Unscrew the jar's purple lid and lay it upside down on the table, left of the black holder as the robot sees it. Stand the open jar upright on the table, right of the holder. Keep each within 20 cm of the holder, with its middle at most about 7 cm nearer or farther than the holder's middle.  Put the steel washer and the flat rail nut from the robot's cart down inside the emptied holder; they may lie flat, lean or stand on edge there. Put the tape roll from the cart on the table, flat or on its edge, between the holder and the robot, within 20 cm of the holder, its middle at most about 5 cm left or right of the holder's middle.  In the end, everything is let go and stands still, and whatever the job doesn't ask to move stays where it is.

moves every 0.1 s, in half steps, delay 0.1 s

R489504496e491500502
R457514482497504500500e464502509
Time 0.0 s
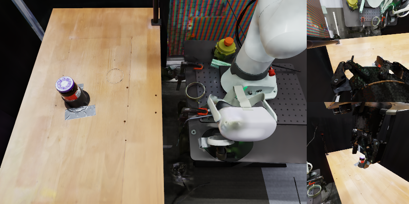C563 R489604412508599486489487401087e588514368

R406530460497510500500e425506513
R350552432497518500500e378514513
R306572405500522497500e331526500
R274594376504526495500e297544478
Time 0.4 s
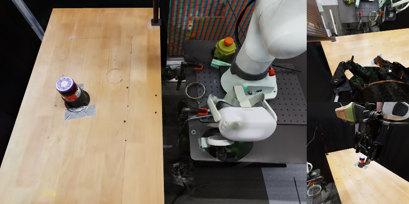C563 R474609404505599485484486402087e579515368

R327576407505520494500e336540480
R317586387508520494500e329558450
R306592358514522499500e328574415
R298600324520522503500e332592383
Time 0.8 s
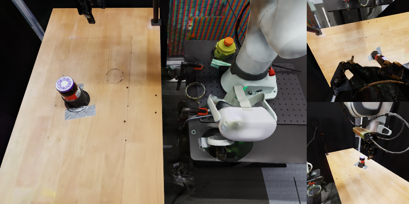C563 R449623384506599486475488404087e558521363

R348576368517516503500e376576403
R365576364520514503500e393584392
R382566373519512509500e414584394
R393554375517512510500e434580400
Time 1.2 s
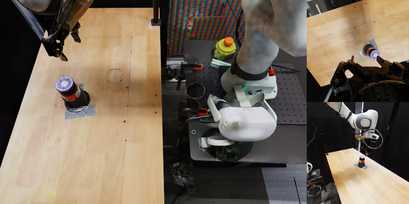C563 R430636360504600494469496405087e541531349

R418540399514508509500e452566418
R444522442509506506500e468546447
R464506482505504504500
R475494506502506503500
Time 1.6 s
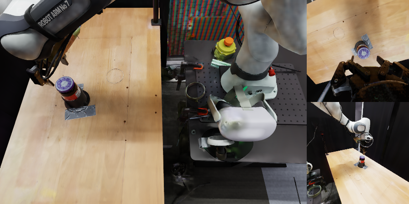C563 R422643345501600500468500405087e536538340

R481488511
R486488505
R489492498
R493496498
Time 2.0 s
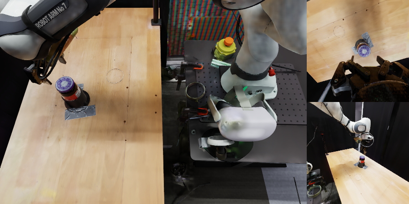C563 R420641347500600500466500406087e535539339

R496500498
hold
hold
hold
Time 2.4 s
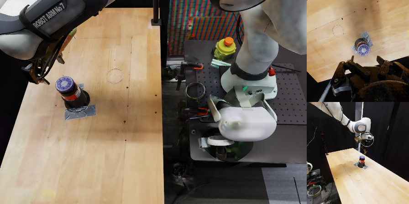C563 R419641347500600500465500406087e535539339

hold
hold
hold
hold
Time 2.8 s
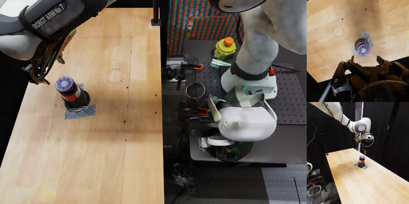C563 R419641347500600500465500406087e534540338

hold
R505520496
R509540496
R511564494
R512580496
R508578497
R505570496
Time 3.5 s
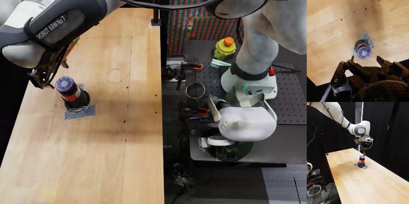C563 R421650347502600501464501407087e533542337

R502552496498496504500
R500538497498494504500
R499522498496494505500
R500514500496494505500
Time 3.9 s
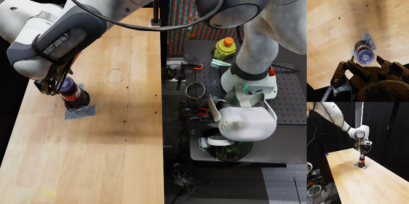C563 R421656346502600502464502407087e531544335

R500508500496494505460
R500506500495496504460
R502506499495496504460
R502506499497496502460
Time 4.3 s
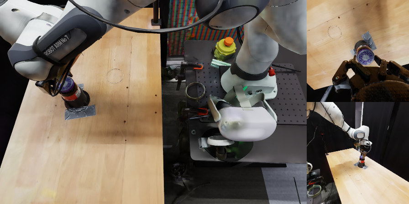C563 R421657346501600501464502407066e531545335

R503506500497496502460
R503506500497496502460
R504506499498498501460
R506506498
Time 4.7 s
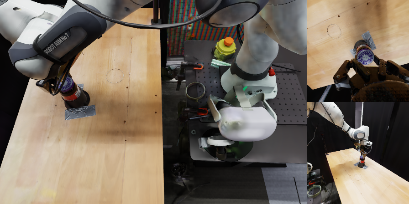C563 R420657346500600500465500406066e531544336

R506506498
R506508498
R506508498
R506508498500472500490
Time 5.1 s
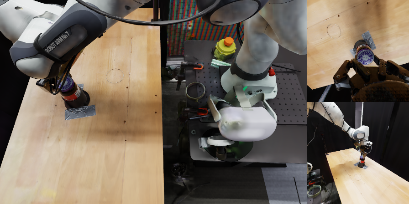C563 R420656347500600500465500406066e531544337

R506508498502444499490
R506508498502402499490
R504508499502374499490
R504508499502356499490
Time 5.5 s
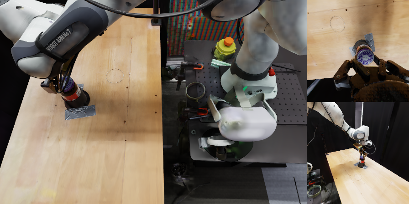C563 R420656346499600500505500400066e531543339

R506508501502348499490
R506508501502344499490
R505508504504342499490
R505510506504368499490
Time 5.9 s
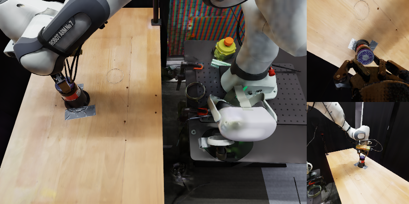C563 R420656345499600498575500434066e531541344

R505510506504394499490
R506508505505434496518
R505508506505464496518
R505508506505484496518
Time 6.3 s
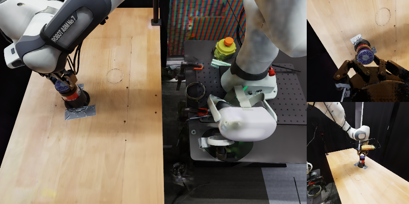C563 R421657345499600498596500471072e530541347

R504506509506494498512
R498502514506498498500
R496498518506498498500
R496498515
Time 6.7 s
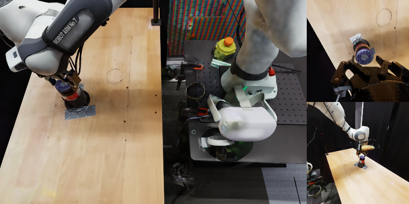C563 R422658345500600498597500474084e530541347

R496498511
R495498506
R495498504
R497498502
